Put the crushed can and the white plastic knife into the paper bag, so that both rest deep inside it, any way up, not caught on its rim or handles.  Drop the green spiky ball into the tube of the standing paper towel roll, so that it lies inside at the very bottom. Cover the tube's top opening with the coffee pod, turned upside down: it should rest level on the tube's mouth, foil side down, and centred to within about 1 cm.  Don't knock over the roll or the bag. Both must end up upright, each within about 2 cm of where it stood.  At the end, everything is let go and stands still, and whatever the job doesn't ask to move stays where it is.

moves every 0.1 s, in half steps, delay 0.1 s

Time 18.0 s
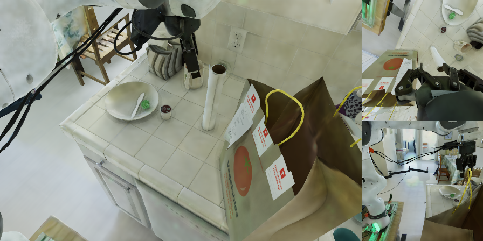C551 R511604377524597503494498600066e435553271

R466554517497506492500
R466556521497506492500
R466560525497506492500
R462568533497506492500
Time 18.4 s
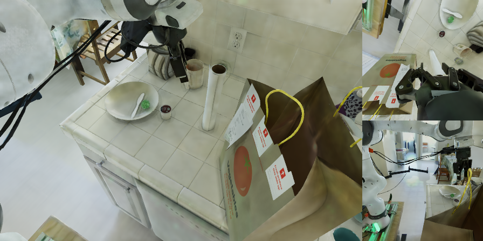C551 R503613381525597502495499600064e434553272

R472558527497506492500
R472562531497506492500
R472564534497506492500
R466572540499506491500
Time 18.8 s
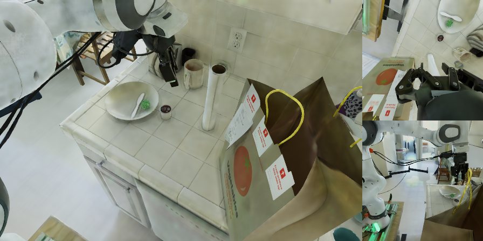C551 R497621386526596501496500600064e434554274

R473560533499506494500
R471562532499506494500
R469562533500506493500
R463568539500504493500
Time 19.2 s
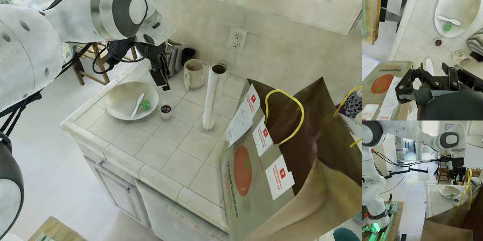C551 R491629391527596500497501600064e435554277

R470556531500504493500
R469560533500504493495
R469562538500504493495
R465570543500504493495
